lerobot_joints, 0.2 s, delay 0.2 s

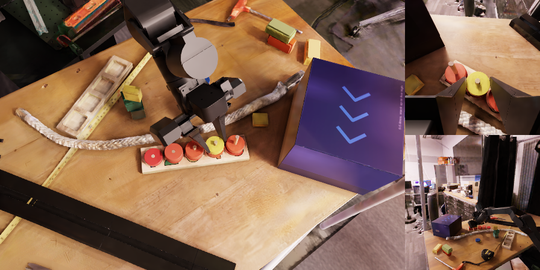R joints -8 136 118 -28 0 0, 621 -91 50, 68 -10 -72, -15 -99 0, 33. Camera 765 -288 578, -29 33 -90, 73 68 1
{"j1.pos": -8.2, "j2.pos": 136.0, "j3.pos": 118.0, "j4.pos": -28.2, "j5.pos": 0.2, "j6.pos": 0.1, "grip.pos": 38}

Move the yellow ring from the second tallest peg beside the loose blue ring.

{"j1.pos": -8.2, "j2.pos": 136.0, "j3.pos": 123.2, "j4.pos": -33.4, "j5.pos": 0.3, "j6.pos": 0.1, "grip.pos": 32}
